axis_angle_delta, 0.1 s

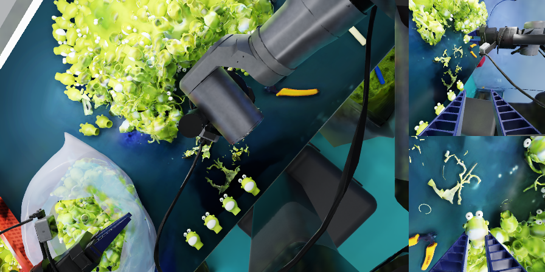R 312 -225 47, 11 1 -99, 95 29 11, 25. L 282 100 218, -8 -92 -38, -21 -36 91, 41. Camera 211 -233 763, 10 18 -98, -76 -62 -19

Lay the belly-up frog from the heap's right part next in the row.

right position: -3.6 1.4 2.6; rotation: 0.07 0.06 -1.00 13.1; gripper: 1.4
left position: 0.0 0.0 0.0; gripper: 4.0
